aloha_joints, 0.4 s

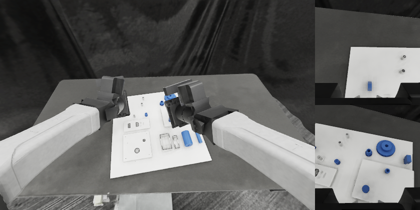R joints 20 104 71 -12 0 0, 437 -94 78, 66 24 -71, 35 -94 0, 36. L joints -17 116 85 -17 -16 -18, 497 133 63, 70 8 -71, 12 -99 0, 30. Camera 157 -11 544, 61 -2 -79, -6 -100 -2
[-0.302, 2.029, 1.491, -0.291, -0.288, -0.309, 0.41, 0.344, 1.813, 1.247, -0.217, -0.003, -0.008, 0.49]

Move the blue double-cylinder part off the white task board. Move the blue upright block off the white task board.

[-0.301, 2.028, 1.492, -0.303, -0.287, -0.307, 0.41, 0.345, 1.815, 1.247, -0.217, -0.003, -0.009, 0.50]
